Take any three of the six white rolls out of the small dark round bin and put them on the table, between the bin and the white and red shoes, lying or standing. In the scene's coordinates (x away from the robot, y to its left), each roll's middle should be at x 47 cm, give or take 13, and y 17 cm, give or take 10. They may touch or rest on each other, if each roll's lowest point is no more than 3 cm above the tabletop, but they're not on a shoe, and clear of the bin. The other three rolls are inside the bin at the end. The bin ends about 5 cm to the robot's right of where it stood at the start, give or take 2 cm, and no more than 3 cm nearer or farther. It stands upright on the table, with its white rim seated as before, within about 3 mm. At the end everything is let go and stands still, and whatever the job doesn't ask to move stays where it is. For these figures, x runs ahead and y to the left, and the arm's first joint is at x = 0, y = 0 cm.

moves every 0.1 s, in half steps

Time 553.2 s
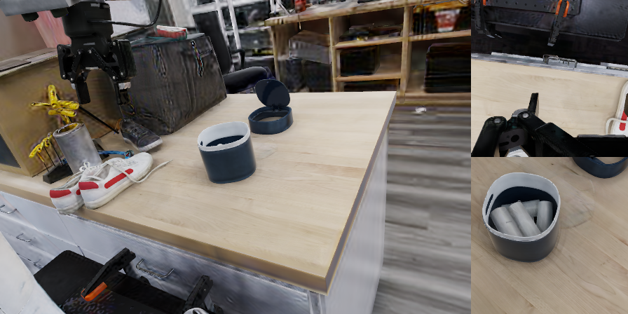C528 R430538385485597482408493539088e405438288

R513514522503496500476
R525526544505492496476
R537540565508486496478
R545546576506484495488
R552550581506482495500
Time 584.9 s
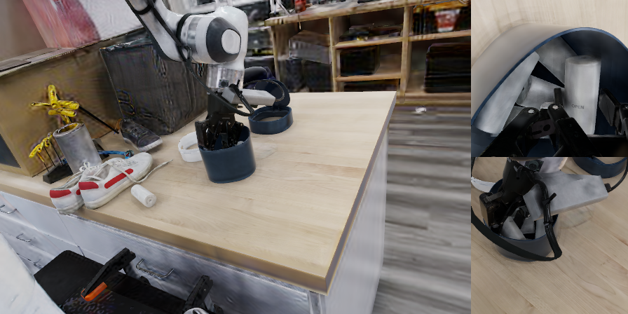C528 R466596425470591472434459437044e448462356

R506498499
R504500501
R504500501
hold
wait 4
R500498503499500502460
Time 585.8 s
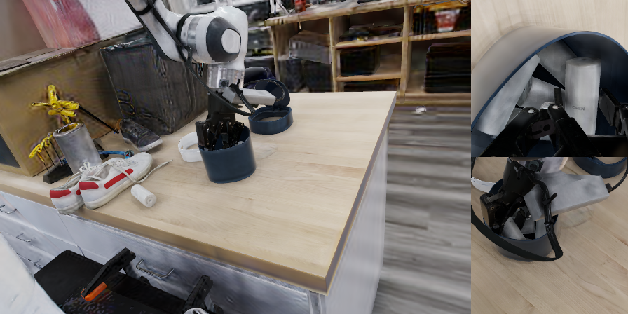C528 R466596425471591472434460436043e448462356

R500498503499500502460
R500498503499500502460
R499498502499500502468
R499498502499500502477
R499498502499500502477
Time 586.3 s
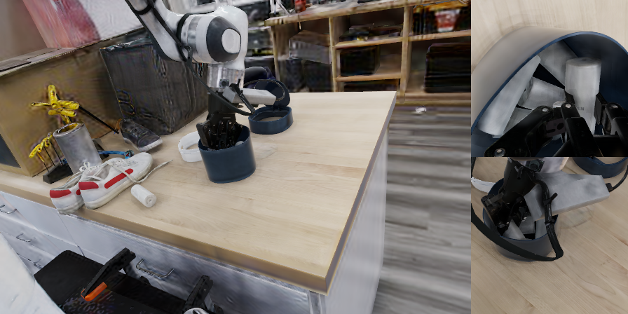C528 R467596425471592472434460436023e448462356

R507476508499500502477
R514454515
R525418526504500495490
R533390532507502490490
R520384527510502490490
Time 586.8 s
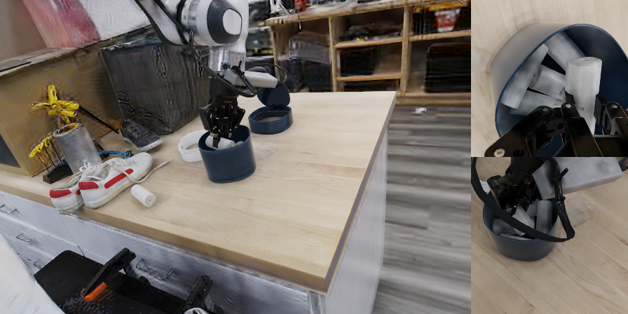C528 R471586430473593475433463436023e447460354

R503390520511500488490
R463426503510500490490
R427458491508500489490
R420484480506500492490
R411502476510502490490
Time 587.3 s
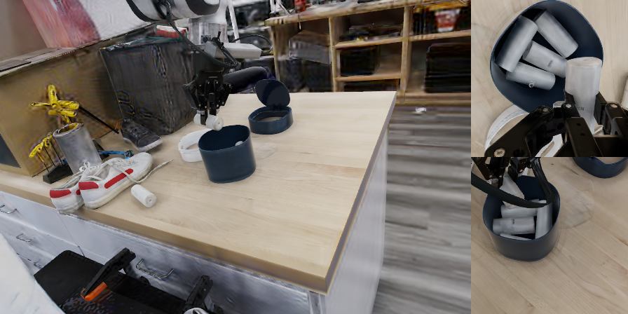C528 R464573433480596479431471434023e439452349

R410508473513502490490
R404510468514502488490
R427506471513502490490
R426506472514502491490
R423508473516504489490
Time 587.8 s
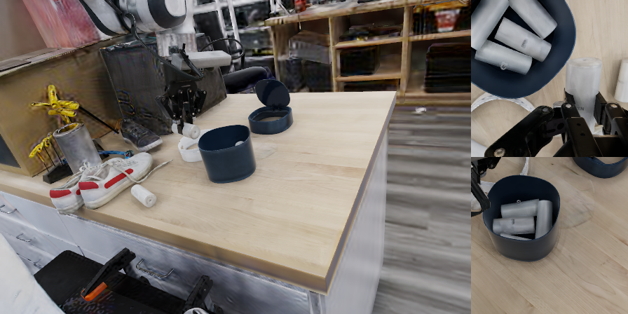C528 R450575431486598484430479432023e432446344

R412514471516504489490
R429510475513504492490
R432522474512502491490
R438536476514502491490
R432550477517502488490
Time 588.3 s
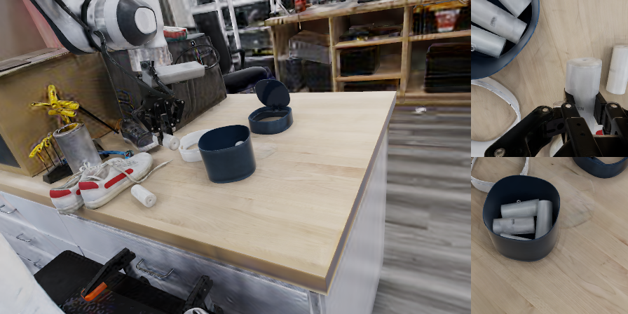C528 R437579428491599490428487432023e426444341

R435566477515502486490
R440574477515502486490
R449574482515502486490
R465560487512502491490
R479558492508502496490
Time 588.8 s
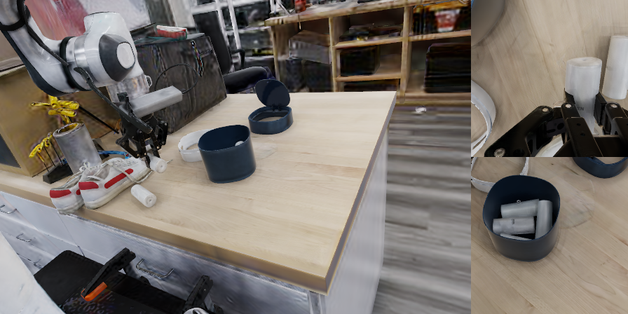C528 R426591425499600497427497432023e424445343

R492554497507502498490
R497552500506502499490
R497548500
R494542501
R493534502
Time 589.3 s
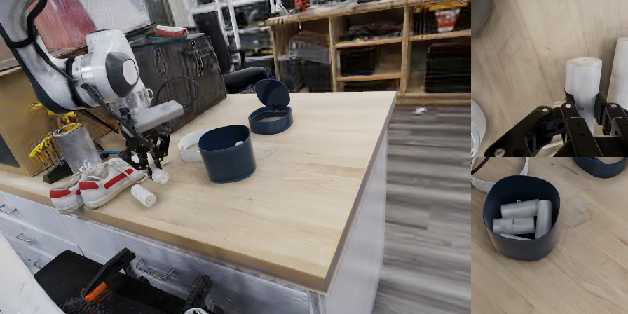C528 R425599424500600498427498432023e425447348

R495530504
R496528505
R499528504
R499528504
R500522507
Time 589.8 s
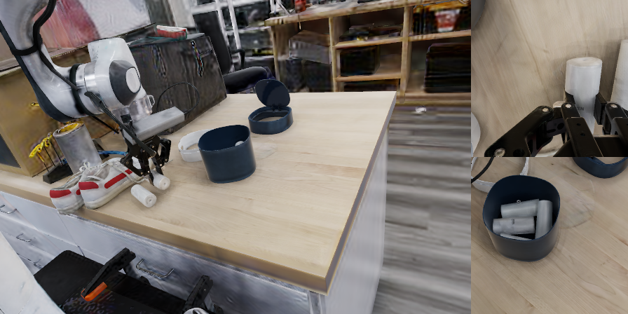C528 R425602424500600498427498432023e426449350

R500516507
R498512509
R498510509
R498508509
R498508509
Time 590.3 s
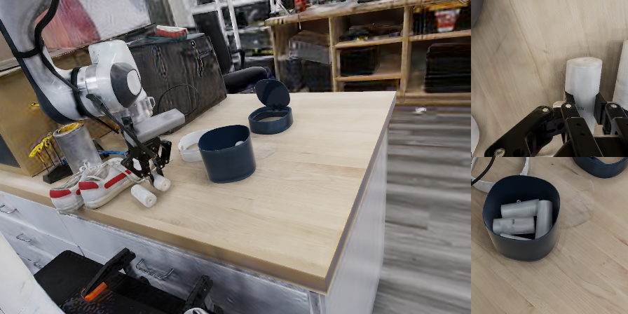C528 R425603424500600498427499432023e426449351

R498508506
R499506504
R500504503
hold
hold
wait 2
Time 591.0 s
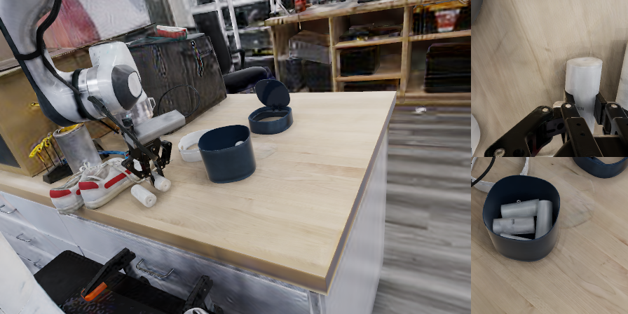C528 R425604425500600500426499432023e426450352

R500502500501500498521
R500502500501500498521
R498500499500500500521
R498500499500500500514
R501470498500500500506
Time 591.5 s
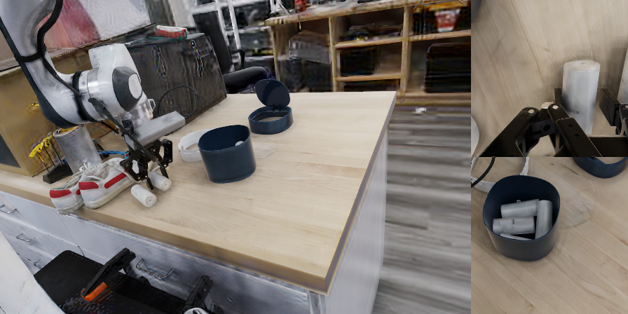C528 R425605425500600500427500432044e426450352

R504444501
R516418499500486500500
R526398495497470500500
R540388490494458501500
R547386487494452501500
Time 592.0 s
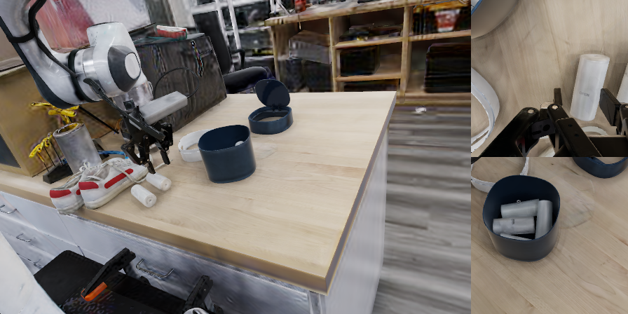C528 R430593428501600502436502423045e426446345

R554394488494448501500
R557404487495446504500
R566422489495446504500
R572434491494444505500
R547456490494460505500
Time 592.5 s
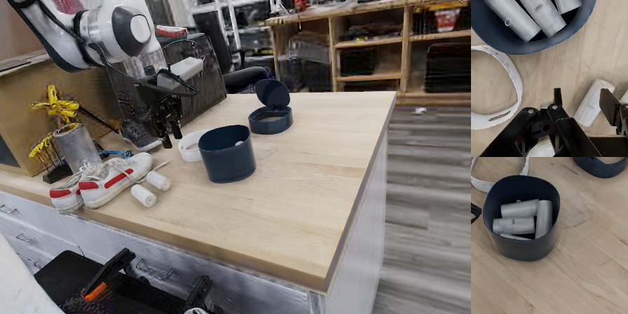C528 R444579429502600501462502407045e425442337

R550468493494460505500
R555474496494456505500
R541480495494464505500
R554484498494462505500
R562490501494456505500
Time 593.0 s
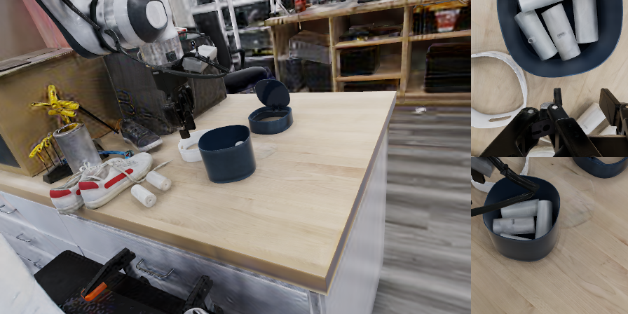C528 R455576430502600501484501401045e428442337

R550494500494464505500
R554500501494466505500
R552504501494466505500
R549504501494466505500
R540502500495470504500
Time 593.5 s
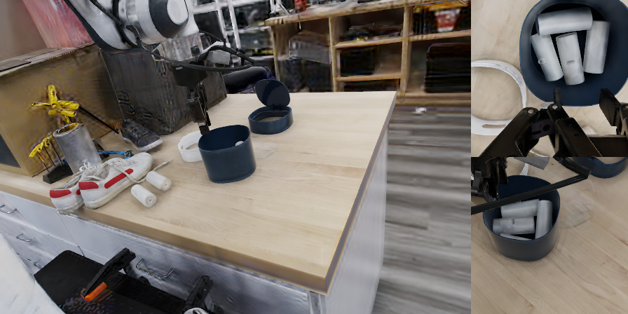C528 R465576432502600501502500400045e433444339

R533502499495474504500
R527502498495476504500
R522502497495478504500
R521500496495480504500
R519500494495482504500
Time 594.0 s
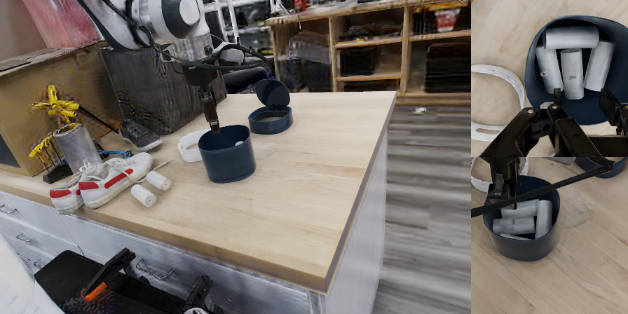C528 R470578433502600501513500401045e436446340

R519500494495484504500
R518500493495484504500
R515498494494486505500
R508496493494488505500
R503494492495490504500
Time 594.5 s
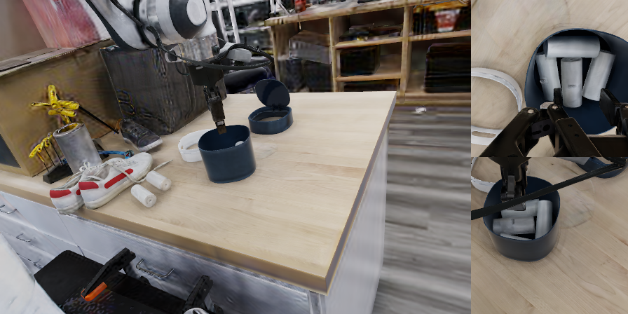C528 R473579433502600500517500402045e437447341

R500494493495492504500
R500494490495492504500
R499494492496494502500
R498496496
R496498499
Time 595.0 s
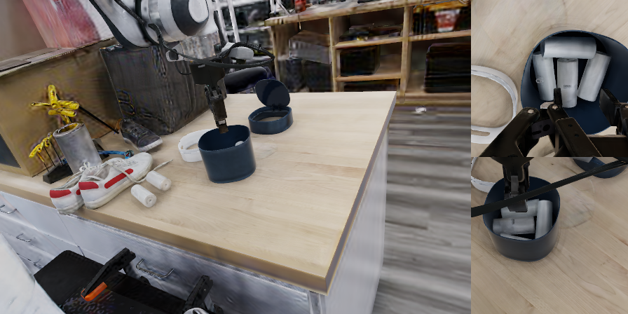C528 R474578432501600498521498402045e438447341

R496498499
R496498499
hold
hold
hold
R498524499500502500492
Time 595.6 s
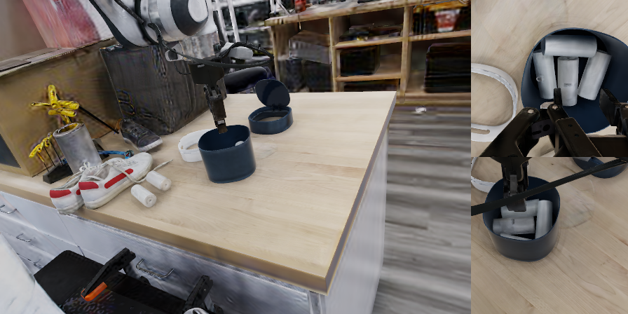C528 R473578432501600498521498402044e438447342

R498550499500504500492
R497578498502506501493
R499592502503508500500
R503592502504510498500
R505582504502508497500
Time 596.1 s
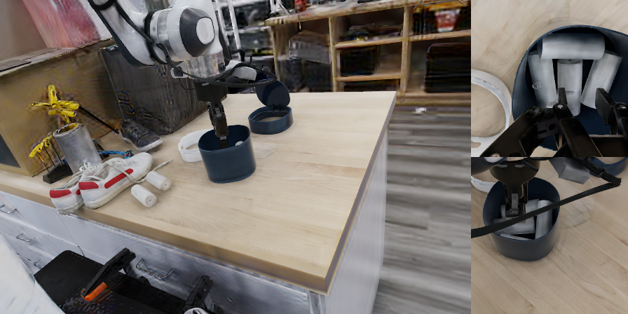C528 R472590431498600497520497402036e442451346

R505566504504508495500
R505552506504506495500
R506542509505506494500
R504528511505506494500
R504524511505506494500
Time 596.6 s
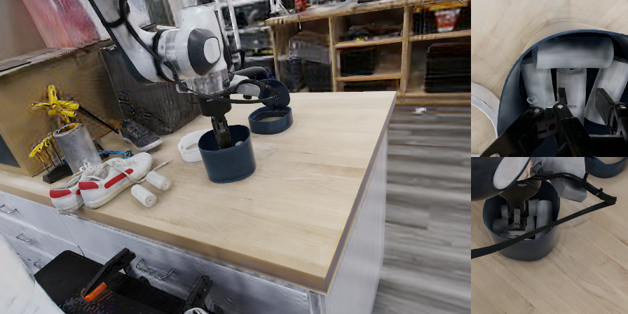C528 R472598430497600497519497402036e445455349

R506524509504506495500
R506524509504504495500
R506526509503504492500
R506528509503504492500
R506528509502506494500
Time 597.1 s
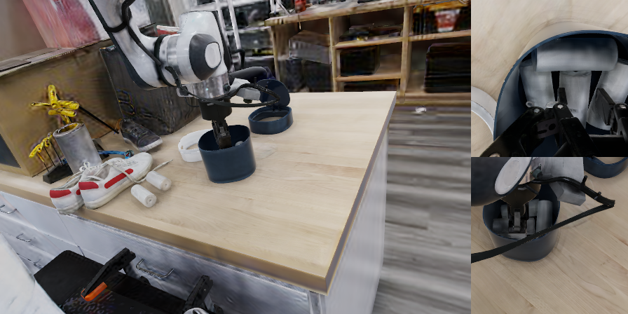C528 R472600430498600497520497402036e446456350

R505524506504506495500
R507518508504506495500
R507516508504504495500
R507514508504504495500
R507514508504504495500
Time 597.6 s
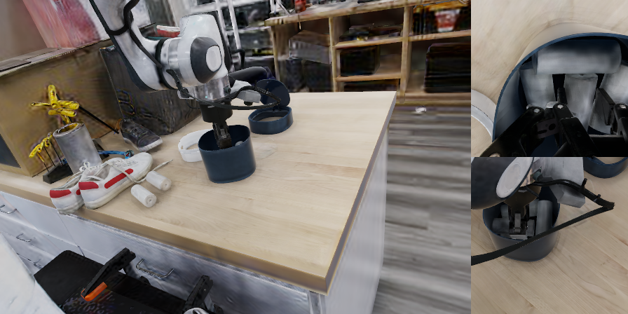C528 R473601431498600497519498402036e446457351

R504512505504504495500
R500508503
R500504500
hold
hold
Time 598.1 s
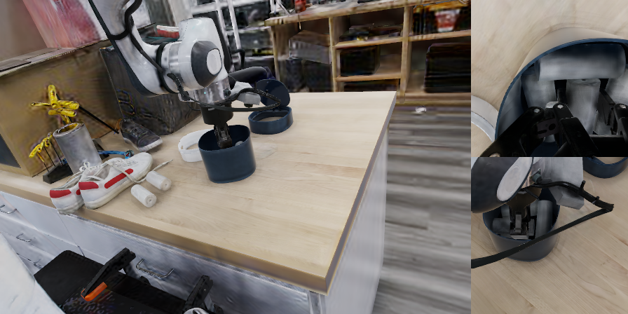C528 R473603432500600498517498402036e446457352

hold
R498500499500500500464
R498500499500500500464
R497498498500500500467
R497498498500500500472
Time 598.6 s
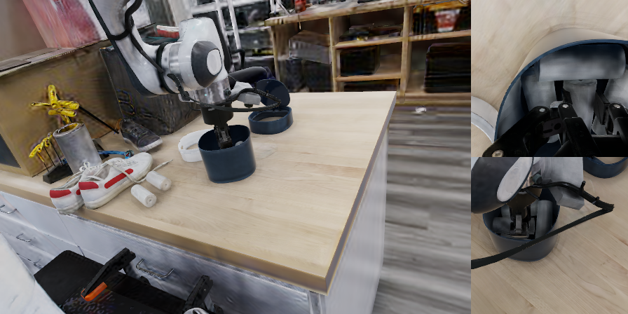C528 R473603432500600499517499402028e446457352

R497498498500500500473
R497498498500500500473
R497470498
R498444499
R498408499500516500490
R495380496499530502490
R489360492498544503490
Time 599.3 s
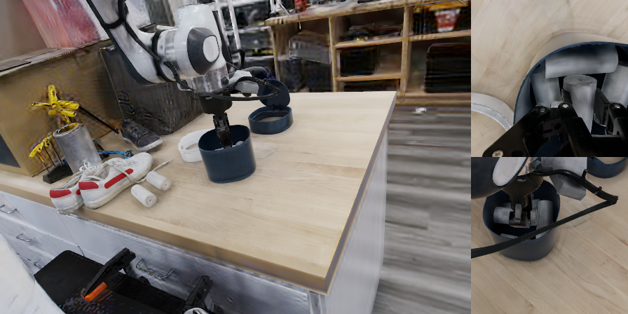C528 R474594434502600500509500400028e443454349

R482354487498550503490
R455374487496552505490
R429396485496550505490
R402436484496548505490
R390466483498548506490
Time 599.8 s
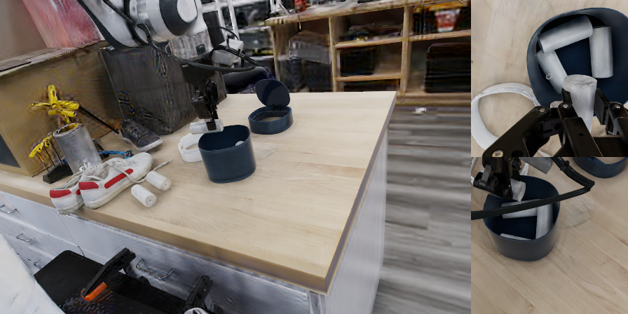C528 R467576435502600500477501403028e434446341

R406484482498538506490
R412500484498538506490
R416508489499542504490
R428508493502536504490
R427522498503538502490
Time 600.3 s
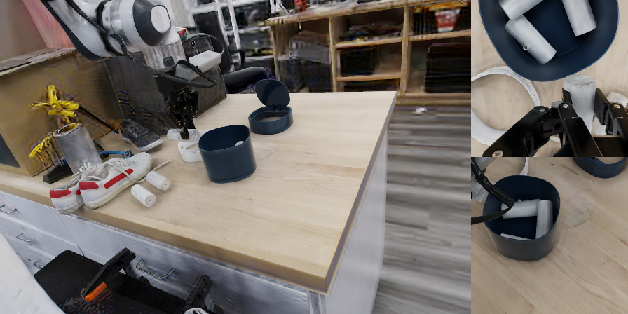C528 R451579433501600499454499411028e429444341

R428532499503540502490
R441532499503536502490
R447548501500536503490
R455558504502538501490
R465558507502534501490
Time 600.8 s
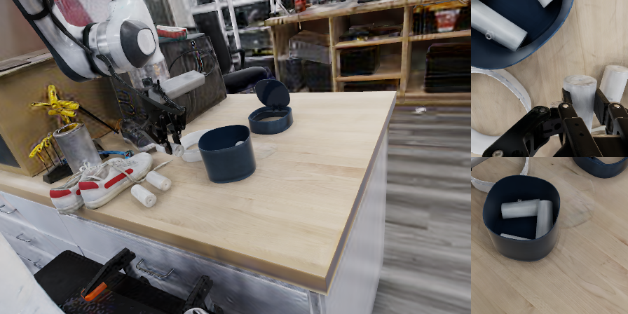C528 R439588432500600500434500425028e427446344

R478558506500524500490
R488552506500514500490
R497546508500510500490
R500538507500506500490
R501530508
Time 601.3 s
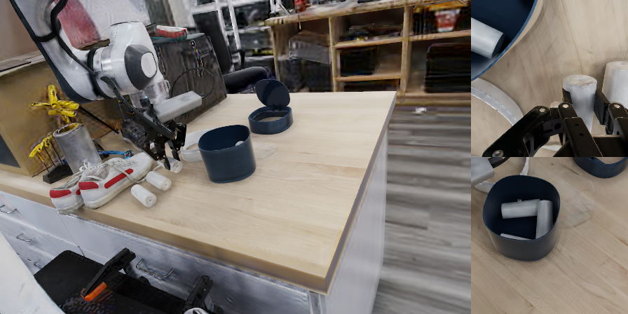C528 R436598432499600500427500431028e429450350

R503520510
R504516511
R504514511
R505516514
R505518514
